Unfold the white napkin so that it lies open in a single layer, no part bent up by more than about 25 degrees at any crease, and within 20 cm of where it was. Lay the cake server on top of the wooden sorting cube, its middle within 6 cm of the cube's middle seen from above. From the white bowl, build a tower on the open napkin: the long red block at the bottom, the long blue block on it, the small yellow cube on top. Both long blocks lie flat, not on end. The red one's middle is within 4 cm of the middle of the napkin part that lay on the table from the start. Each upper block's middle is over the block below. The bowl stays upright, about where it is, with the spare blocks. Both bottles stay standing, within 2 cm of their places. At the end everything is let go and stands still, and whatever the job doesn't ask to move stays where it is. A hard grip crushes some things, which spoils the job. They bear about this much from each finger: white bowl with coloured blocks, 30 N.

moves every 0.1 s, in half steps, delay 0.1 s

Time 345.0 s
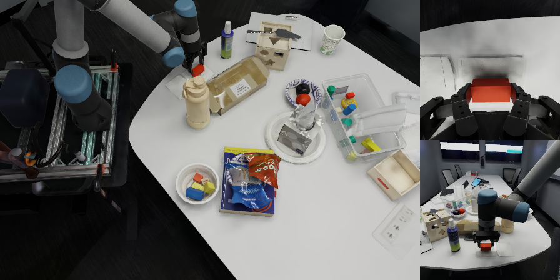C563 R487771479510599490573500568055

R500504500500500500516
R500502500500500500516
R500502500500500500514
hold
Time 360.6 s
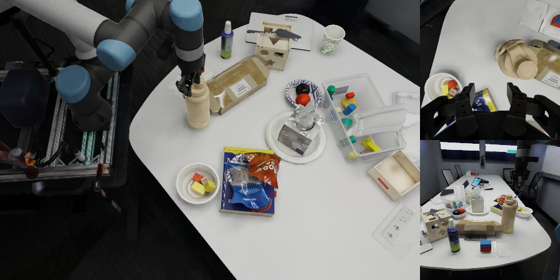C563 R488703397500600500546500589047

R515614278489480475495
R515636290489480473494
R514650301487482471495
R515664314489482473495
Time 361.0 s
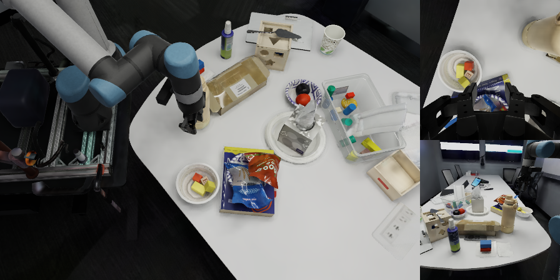C563 R491716370510599496539500592041

R516674321489482473495
R519668357491486478500
R520660391492490483500
R515618430496494490500
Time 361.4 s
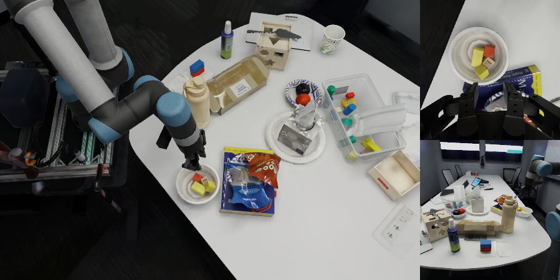C563 R493736349521598493532500595037

R509580459497496494500
R502546479
R499524490
R499512496
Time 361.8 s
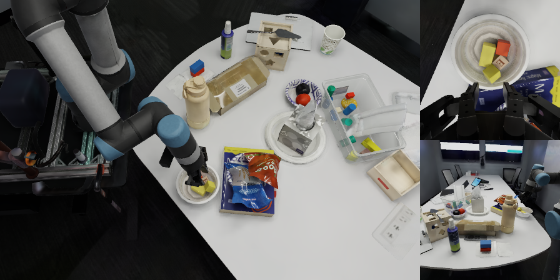C563 R495747343524597492530500595036

R497506497
hold
hold
hold
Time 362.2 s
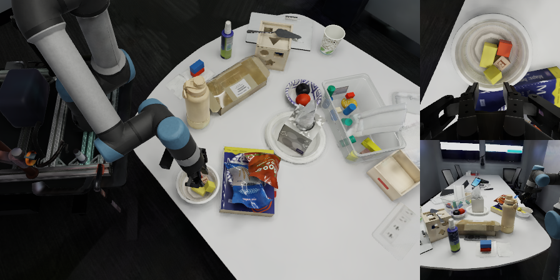C563 R495748342525597492530500596036

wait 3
R504502507490492507500
R508504512481484515500
R514512522463468528500
R520518531447456540500
R525524537435446548500
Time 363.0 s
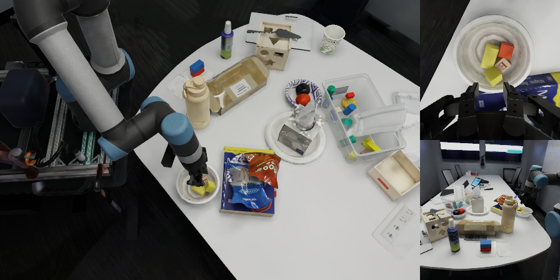C563 R495749343520597487524508597036

R529524538428438554500
R527534530434444549500
R525544518444452542500
R518558500459466529500
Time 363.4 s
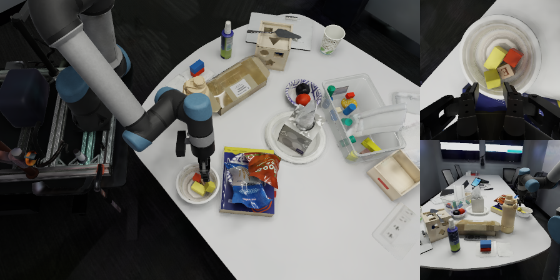C563 R498752347506593464497537593036

R514570482475478517500
R508564476485488511500
R505556476494494505500
R502544482
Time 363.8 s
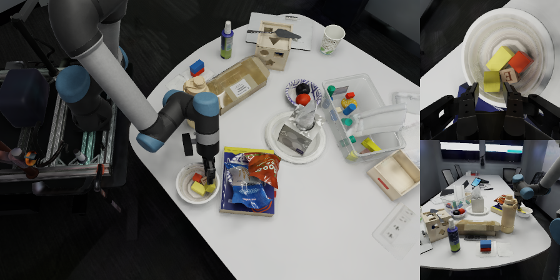C563 R500760346502588452483547586036

R502534485
R502524487
R503516489
R503510492499500499464
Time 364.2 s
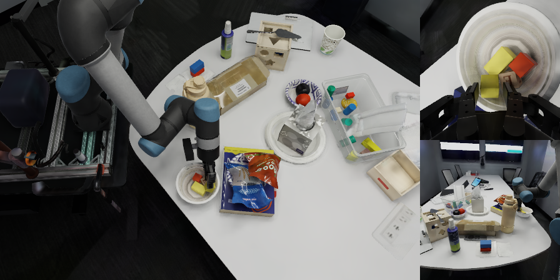C563 R500764344501588452481548586036

R505506493499500499464
R503502494499500499464
R503502497
R503500497500500500473
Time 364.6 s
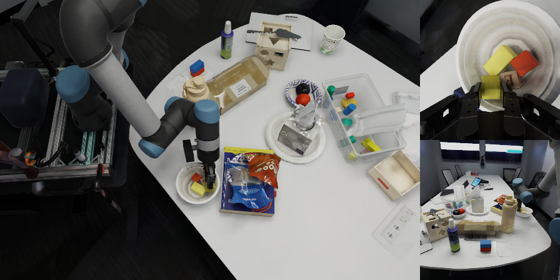C563 R500765343502587451482548586027

R501500499500500500473
R501500499500500500473
R501478501
R501458504
R499414517
R499378528503498500490
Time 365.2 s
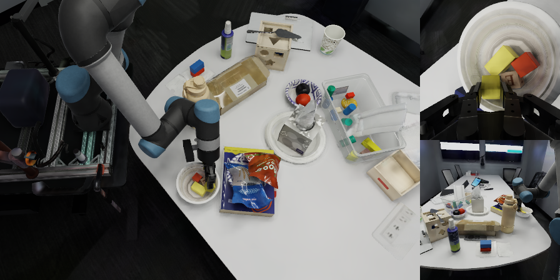C563 R500764343502587452482548586027

R497340556515492502490
R493314579530488503490
R491298603542482505490
R487290620549480507490
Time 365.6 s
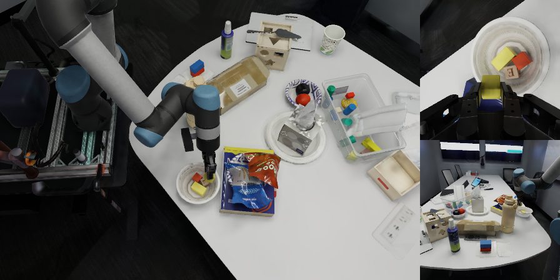C563 R500747348502590457479543588027

R483288634554478506490
R480288642555478507490
R478302660558476507490
R476314676559476509490
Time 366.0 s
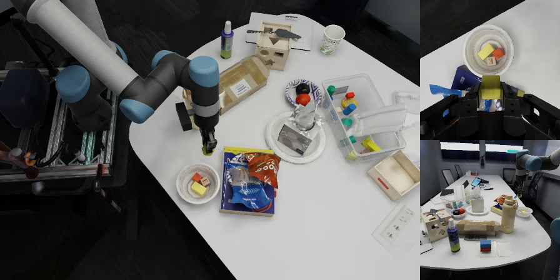C563 R498723363502597477470522593027

R475344696546476507490
R472368711531476504490
R470404726518476502490
R470432735508478500490
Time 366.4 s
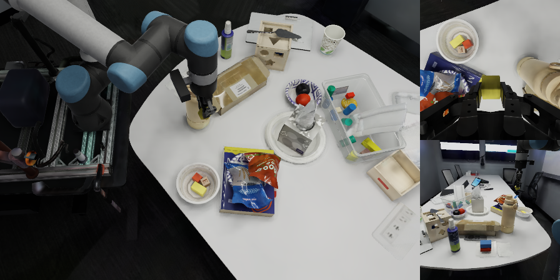C563 R496704385500600497461502592027

R468458742503478500490
R468476745501480499490
R465498745500480500490
R465516745500480500490
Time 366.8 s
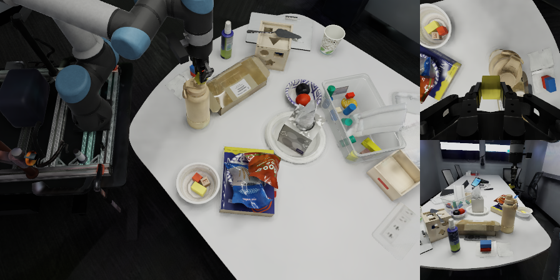C563 R493698413500600500453500588027

R465546739503478494490
R467570732506476486490
R469606714516474470490
R473634697524472454490
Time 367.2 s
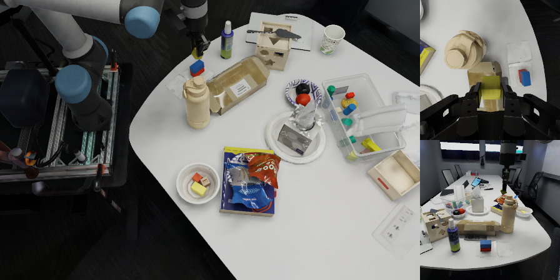C563 R490702441502600501445501584027

R476664673528472445490
R478682655531472439490
R479698635531474439490
R480706621533474441490
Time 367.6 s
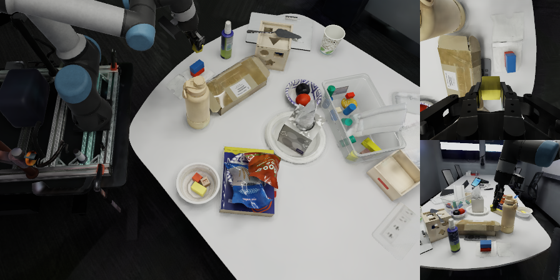C563 R489721462522597513437505577027

R480692594525480453490
R479678570520486466490
R481632547512490478490
R483588529508494488490
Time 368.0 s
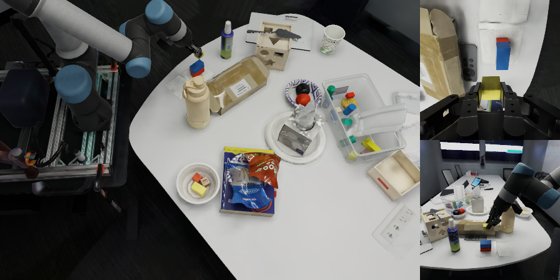C563 R488744474539588525432510572027

R485548516503496494490
R490524509
R491512505
R493506504
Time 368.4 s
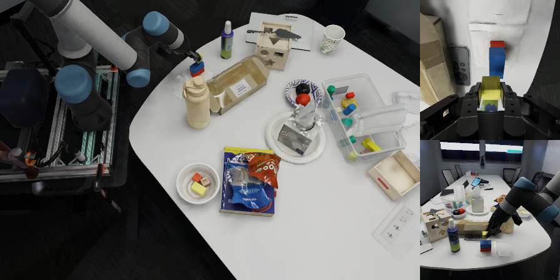C563 R487752476542586528431511571027

R494502503
hold
hold
hold
